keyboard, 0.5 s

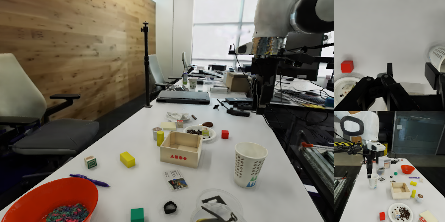R 300 186 556, 4 100 1, -20 2 -98, 51. Camera 384, 0 33 94, 100 -1 0

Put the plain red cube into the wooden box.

> a12 f35 w62 e1 j1
